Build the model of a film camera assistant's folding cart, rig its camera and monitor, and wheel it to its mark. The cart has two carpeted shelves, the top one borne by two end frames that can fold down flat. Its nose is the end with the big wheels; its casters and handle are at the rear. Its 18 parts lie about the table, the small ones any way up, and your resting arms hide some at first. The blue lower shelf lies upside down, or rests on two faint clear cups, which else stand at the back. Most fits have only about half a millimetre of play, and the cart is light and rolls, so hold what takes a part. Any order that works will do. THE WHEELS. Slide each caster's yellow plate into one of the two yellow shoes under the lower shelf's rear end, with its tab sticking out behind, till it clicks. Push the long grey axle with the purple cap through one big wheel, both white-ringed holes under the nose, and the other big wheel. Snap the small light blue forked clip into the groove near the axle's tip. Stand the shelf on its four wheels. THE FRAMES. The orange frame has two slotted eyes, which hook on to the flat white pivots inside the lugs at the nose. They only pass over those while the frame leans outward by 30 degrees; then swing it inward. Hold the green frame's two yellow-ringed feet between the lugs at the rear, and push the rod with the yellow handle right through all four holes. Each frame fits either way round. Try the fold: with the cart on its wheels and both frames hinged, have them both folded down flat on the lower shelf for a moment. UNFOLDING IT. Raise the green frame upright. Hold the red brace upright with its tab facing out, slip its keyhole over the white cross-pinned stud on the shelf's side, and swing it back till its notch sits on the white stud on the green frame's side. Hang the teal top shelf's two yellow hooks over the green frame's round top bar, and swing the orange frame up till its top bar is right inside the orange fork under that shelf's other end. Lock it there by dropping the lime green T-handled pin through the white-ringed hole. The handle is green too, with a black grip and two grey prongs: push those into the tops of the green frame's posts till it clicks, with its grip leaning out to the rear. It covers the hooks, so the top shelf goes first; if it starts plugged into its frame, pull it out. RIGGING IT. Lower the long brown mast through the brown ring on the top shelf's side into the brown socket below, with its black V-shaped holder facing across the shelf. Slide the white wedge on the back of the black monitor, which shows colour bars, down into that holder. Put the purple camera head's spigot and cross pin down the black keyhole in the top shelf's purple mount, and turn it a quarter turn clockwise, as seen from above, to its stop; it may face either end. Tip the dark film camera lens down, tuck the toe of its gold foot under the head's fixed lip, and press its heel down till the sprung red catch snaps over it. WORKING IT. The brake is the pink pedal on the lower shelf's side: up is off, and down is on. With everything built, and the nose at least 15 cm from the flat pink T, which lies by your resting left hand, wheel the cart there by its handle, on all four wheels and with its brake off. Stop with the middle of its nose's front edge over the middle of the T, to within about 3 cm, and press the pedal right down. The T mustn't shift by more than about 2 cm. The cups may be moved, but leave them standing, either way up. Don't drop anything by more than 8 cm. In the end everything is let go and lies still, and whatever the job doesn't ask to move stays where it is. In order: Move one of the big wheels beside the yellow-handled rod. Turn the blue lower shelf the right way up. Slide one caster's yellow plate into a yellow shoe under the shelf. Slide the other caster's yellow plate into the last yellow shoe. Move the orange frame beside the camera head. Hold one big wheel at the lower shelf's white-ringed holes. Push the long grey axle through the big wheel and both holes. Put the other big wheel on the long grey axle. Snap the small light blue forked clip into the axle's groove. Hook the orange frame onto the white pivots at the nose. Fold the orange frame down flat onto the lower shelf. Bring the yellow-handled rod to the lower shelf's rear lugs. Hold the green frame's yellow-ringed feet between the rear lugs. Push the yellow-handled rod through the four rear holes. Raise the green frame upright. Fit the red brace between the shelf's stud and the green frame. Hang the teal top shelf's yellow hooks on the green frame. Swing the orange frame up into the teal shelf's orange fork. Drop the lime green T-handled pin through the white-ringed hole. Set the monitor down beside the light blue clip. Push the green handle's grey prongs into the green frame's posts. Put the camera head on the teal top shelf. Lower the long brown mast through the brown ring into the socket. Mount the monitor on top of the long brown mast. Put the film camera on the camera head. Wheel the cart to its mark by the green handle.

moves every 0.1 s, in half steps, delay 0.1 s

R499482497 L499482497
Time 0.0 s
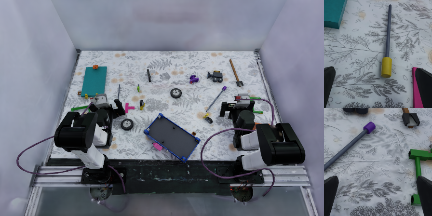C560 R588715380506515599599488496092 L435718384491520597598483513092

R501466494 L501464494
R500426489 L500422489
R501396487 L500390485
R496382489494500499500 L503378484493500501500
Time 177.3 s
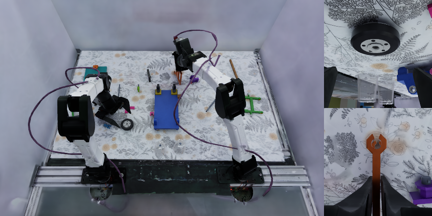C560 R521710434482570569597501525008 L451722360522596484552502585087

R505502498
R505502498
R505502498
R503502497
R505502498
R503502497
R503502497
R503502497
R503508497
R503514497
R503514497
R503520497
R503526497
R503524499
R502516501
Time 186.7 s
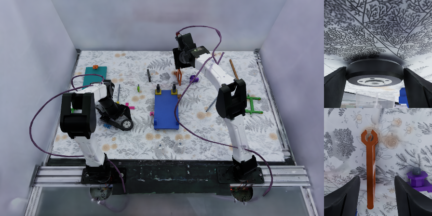C560 R527703432485573566598500521040 L452734359522596484552502586063

R589444465489536510500
R572460464488532508500
R578474462485536509500
R586480463483542508500
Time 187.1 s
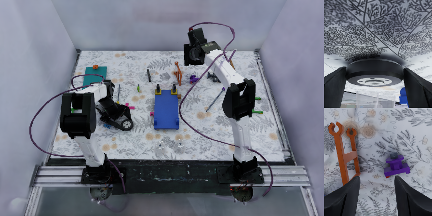C560 R537697430491576565600505508040 L452734359522596484552502586063

R572484466486536507500
R583478464484540506500
R588476462484544506500
R572474464487536505500
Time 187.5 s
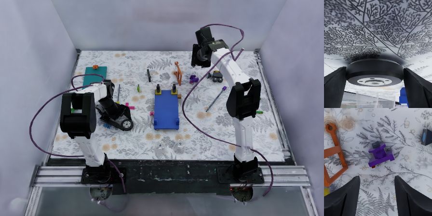C560 R548699427498581559599509491040 L452734359522596484552502586063

R581472463487540505500
R587468461487542505500
R570468465491536505500
R579468464489540504500
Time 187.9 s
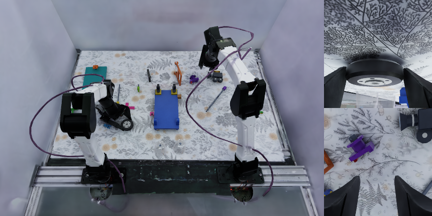C560 R559700424505586551596510474040 L452734359522596484552502586063

R584470462487542505500
R568472464489536504500
R577478464488538503500
R579484464488538503500
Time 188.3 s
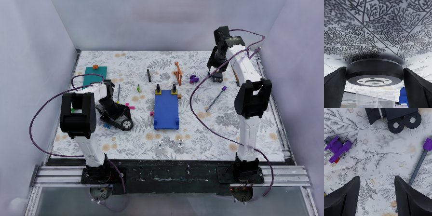C560 R570701420511589544590510458040 L452734359522596484552502586063

R568484468488534503500
R566504468486532503500
R564524469484528502500
R557542470482526501500
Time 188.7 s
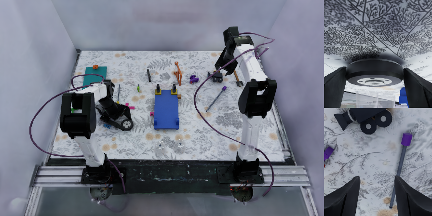C560 R579702418515592537583509445040 L452734359522596484552502586063

R545560472478518499500
R532564477481512498500
R520564485484508497500
R513562486486506498500
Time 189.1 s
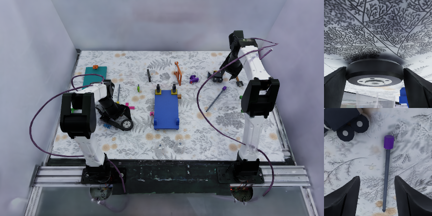C560 R585710415516594529579505440040 L452734359522596484552502586063

R514552493490506498500
R513536495492506499500
R515530496494506499500
R513528495492504499500
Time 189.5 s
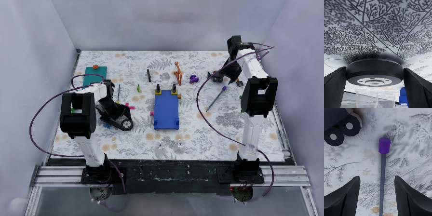C560 R585715414516595526579503439040 L452734359522596484552502586063

R512530492492504499500
R511532490490504498500
R511534490490504498500
R511530490490504498500
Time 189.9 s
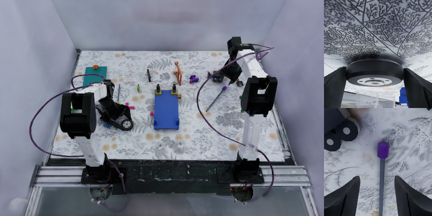C560 R586717414517595525579503439040 L452734359522596484552502586063

R511526490492504499500
R511520490492502499500
R511516490494502498500
R508512491494502498500
